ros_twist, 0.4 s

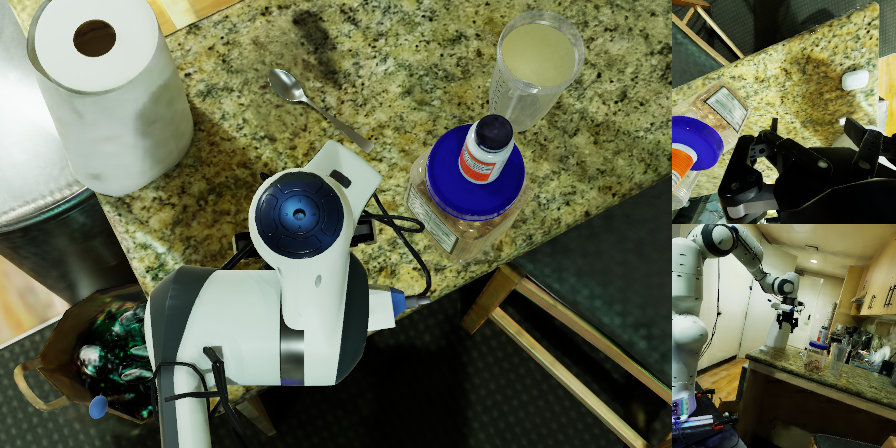R 564 26 185, 19 2 -98, -16 99 -1, 88. Camera 294 -11 1252, 27 0 -96, 2 -100 0

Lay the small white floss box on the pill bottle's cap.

twist: {linear: {x: -0.017, y: 0.094, z: -0.064}, angular: {x: 0.01, y: -0.03, z: 0.14}}
gripper: {position: 0.088}
